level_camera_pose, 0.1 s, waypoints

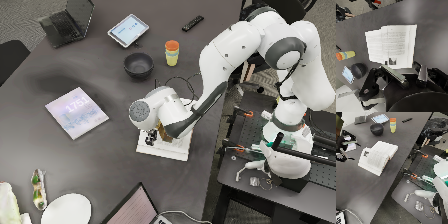R -47 1007 730, 12 89 44, -22 45 -86, 88. Camera 1166, 0 77 64, 100 0 0
R488752433512589544478545414088

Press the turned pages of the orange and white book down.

R487754430510590541479543412088
